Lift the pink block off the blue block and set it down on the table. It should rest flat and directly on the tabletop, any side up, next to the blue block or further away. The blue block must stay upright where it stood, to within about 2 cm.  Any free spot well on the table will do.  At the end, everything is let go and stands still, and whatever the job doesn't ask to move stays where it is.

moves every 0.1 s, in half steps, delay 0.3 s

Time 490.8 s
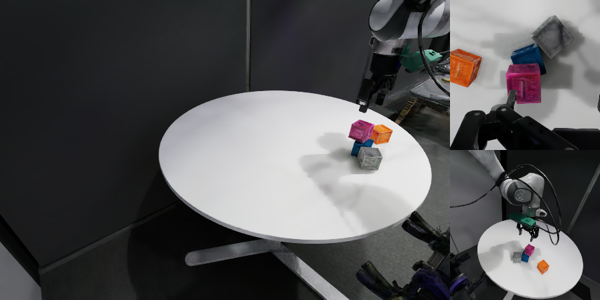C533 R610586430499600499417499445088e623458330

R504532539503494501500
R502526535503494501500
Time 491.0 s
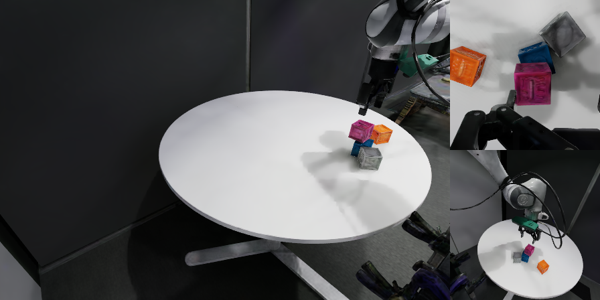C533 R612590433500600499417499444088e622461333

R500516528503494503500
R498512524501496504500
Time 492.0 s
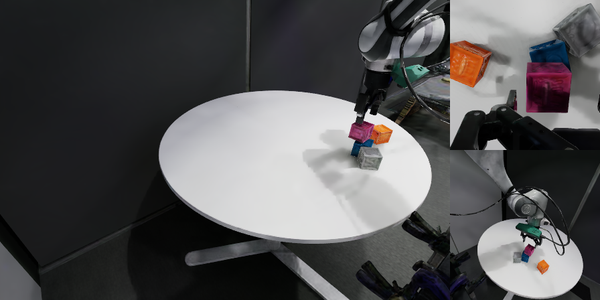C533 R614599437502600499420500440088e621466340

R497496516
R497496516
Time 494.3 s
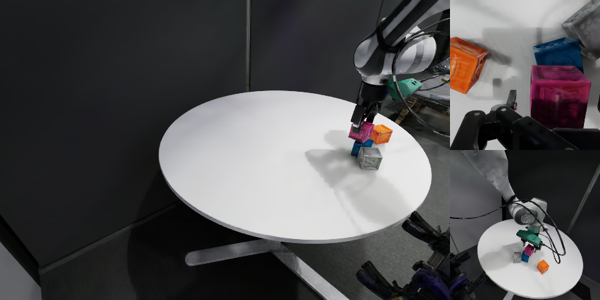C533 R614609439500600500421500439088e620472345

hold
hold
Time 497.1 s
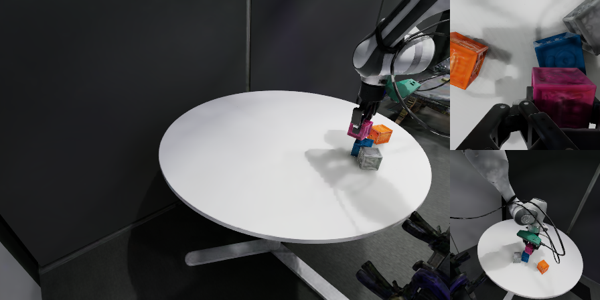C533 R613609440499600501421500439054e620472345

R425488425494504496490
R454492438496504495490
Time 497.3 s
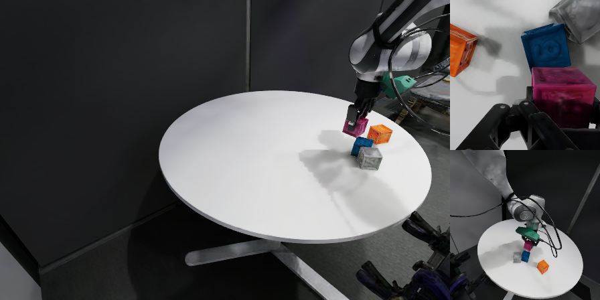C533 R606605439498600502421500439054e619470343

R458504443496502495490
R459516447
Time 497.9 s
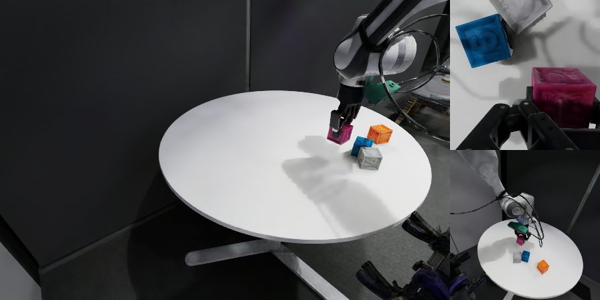C533 R590606429498600499421498439054e613468339

R490546480502504495490
R500538487
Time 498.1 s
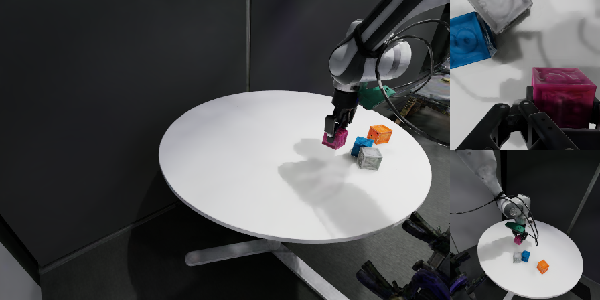C533 R585609426498600499421498439054e612469339

R503530490
R504526492
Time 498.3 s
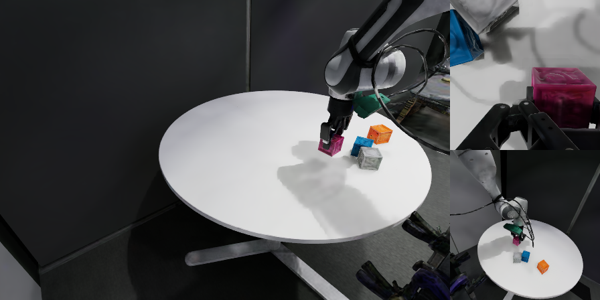C533 R583614424498600499421498439054e610471340

R502524495
R500522496
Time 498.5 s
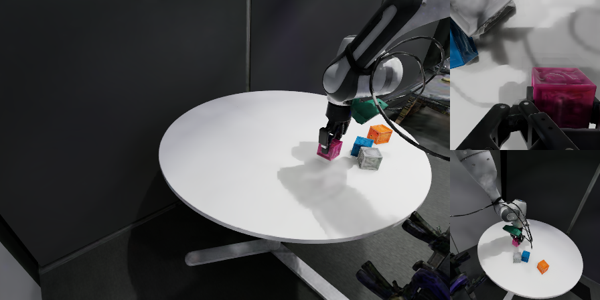C533 R582617424499600500421499439054e609472341

R500516496
R499514498
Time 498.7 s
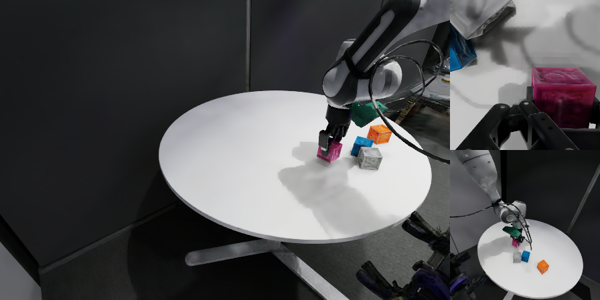C533 R582620423499600500421499439054e608474342

R500514500
R500516500
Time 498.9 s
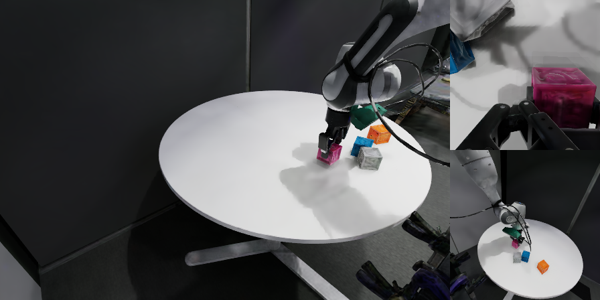C533 R583621423499600500421499439054e608474343

R500514500
R500510500
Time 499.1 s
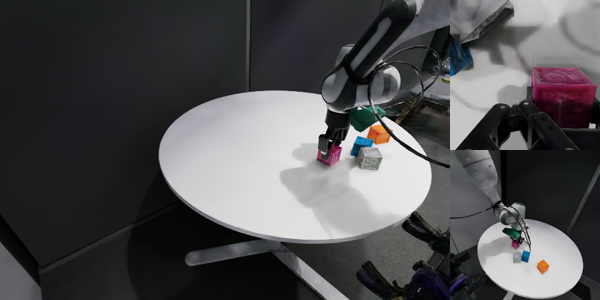C533 R583622423499600500421499439054e608475343

R498504501
hold
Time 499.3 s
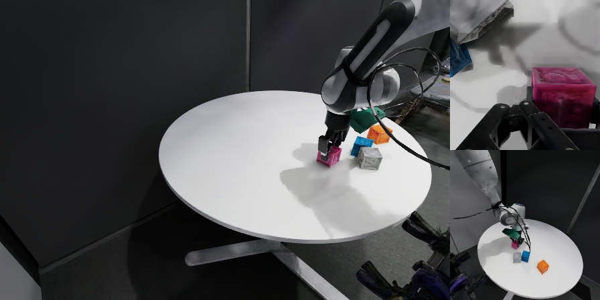C533 R583624423499600500421500439054e607476344

hold
hold
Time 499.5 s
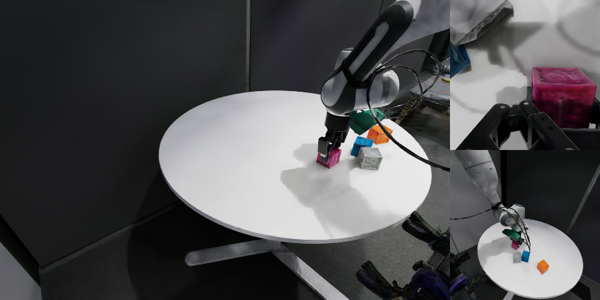C533 R583624423500600500421500439054e607476344

hold
hold
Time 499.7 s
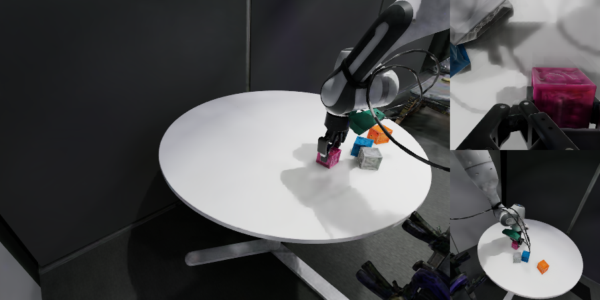C533 R582624423500600500421500439054e607476344

R502500499499500498534
R502500499499498498534
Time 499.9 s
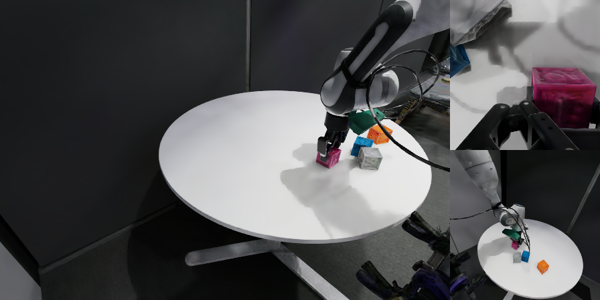C533 R582624423500600500420500440054e607476344

R502498499499498498534
R502498499499498498526
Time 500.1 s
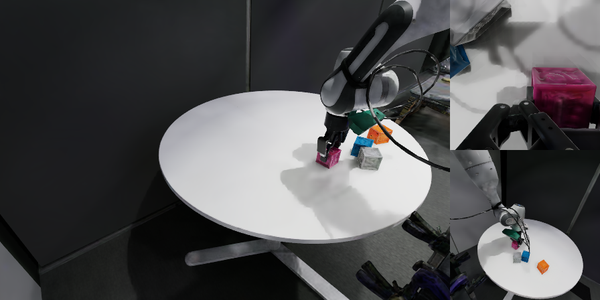C533 R582624423500600500420500440054e607476344

R502474499499500498517
R504448499500500500508
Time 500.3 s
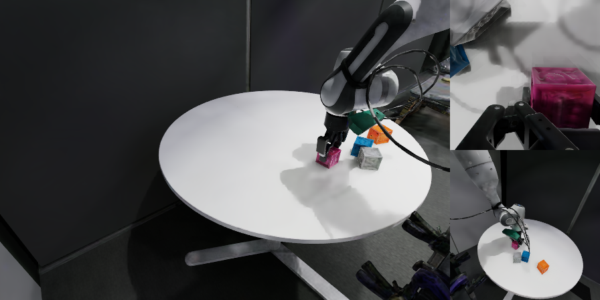C533 R582624423500600500420500440067e607476344

R506412498
R506380493
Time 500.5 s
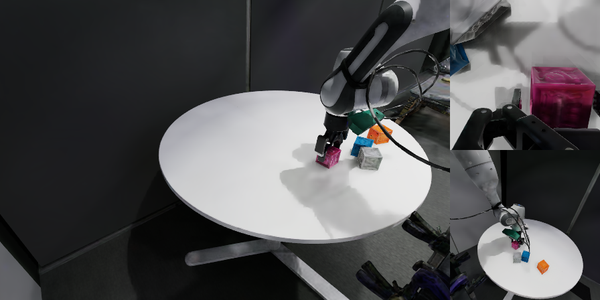C533 R582624423500600500420500440080e607476344

R508380486
R509394479
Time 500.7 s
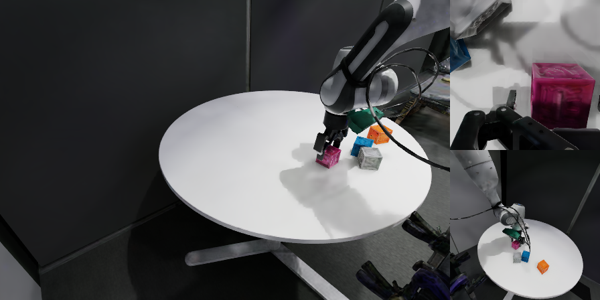C533 R582623424500600501420500440089e607476344

R512432474
R514464469
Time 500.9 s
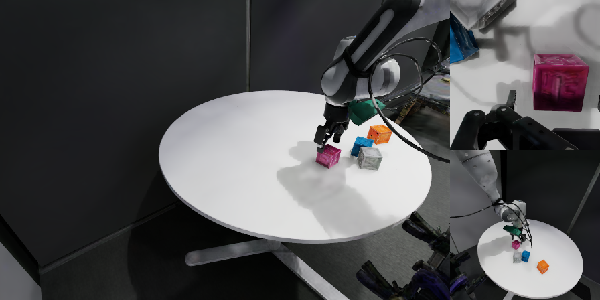C533 R581615426499600502420501440089e609472341

R515486471
R513494472
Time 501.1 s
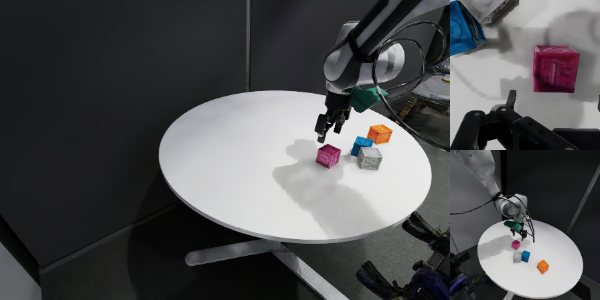C533 R581607426499600502420500440089e610468338

R513492476
R511490479
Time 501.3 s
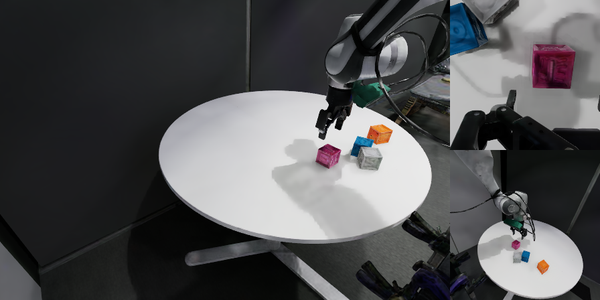C533 R581605426499600502420500440089e611467336

R508488482
R506488487
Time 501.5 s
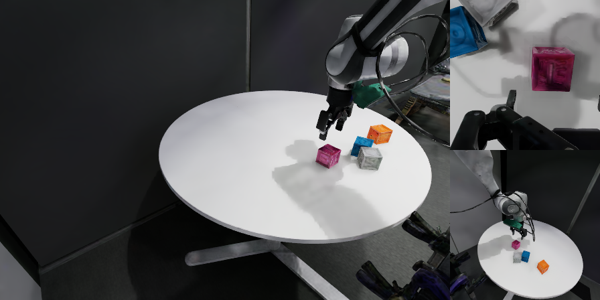C533 R581605425499600501420500440089e611467336

R503492490
R500496496
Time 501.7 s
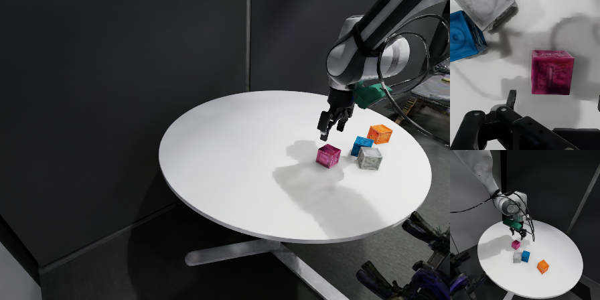C533 R582606424500600501420500440089e611467336

hold
hold
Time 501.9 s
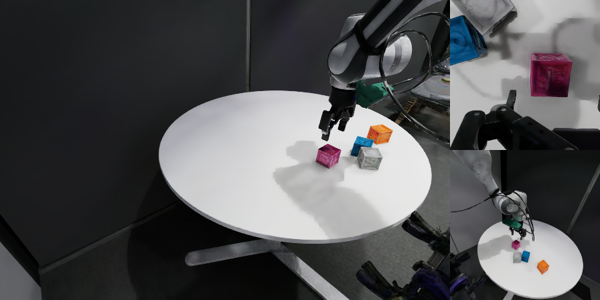C533 R582604423500600500420500440089e611465335

R499504503
R500504504
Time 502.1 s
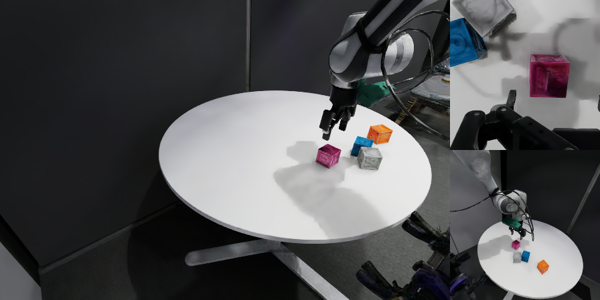C533 R583604422500600500420500440089e612465334

R500504504
R500504504
R500504504
R500504504
R500504504
R500504504
R500504504
R500502504
R500502504
R498500505
R498500505
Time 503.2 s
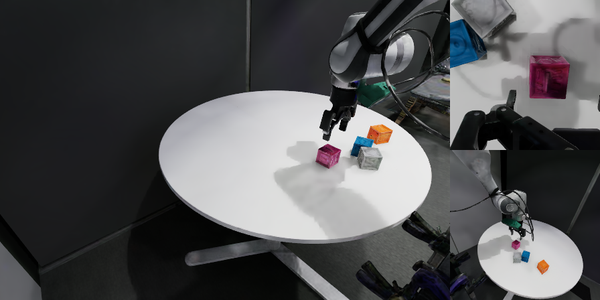C533 R583604422500600500420500440089e612465334

R498500505
hold
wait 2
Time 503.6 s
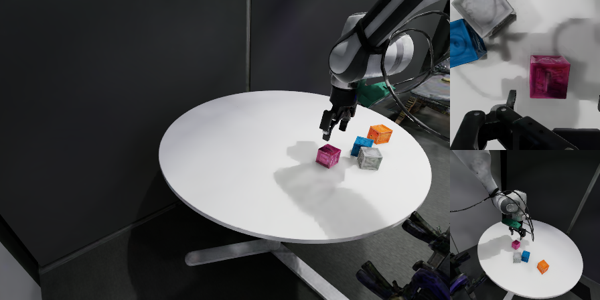C533 R583604422500600500420500440089e611465335

hold
hold
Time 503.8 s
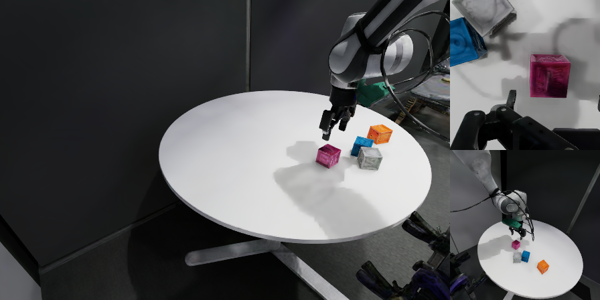C533 R582604423500600500420500440089e611465335

hold
hold
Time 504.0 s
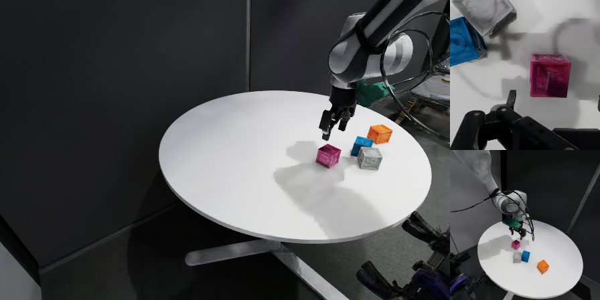C533 R582604423500600500420500440089e611465335

hold
hold
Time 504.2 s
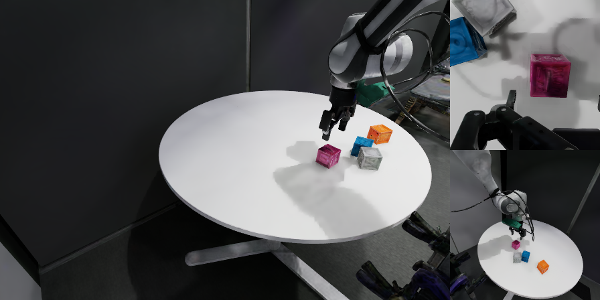C533 R582604423500600500420500440089e611465335

done
